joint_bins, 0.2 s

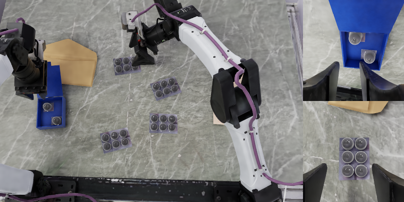R joints 27 145 127 -48 -56 -59, 434 56 90, -17 84 -51, 98 19 -2, 67. L joints 2 94 68 -58 -9 -5, 278 335 99, 11 15 -98, 12 -98 -14, 29. Camera 15 -10 833, 33 0 -94, 3 -100 1

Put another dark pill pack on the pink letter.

130 133 131 133 129 132 201 128 128 128 128 128 128 85
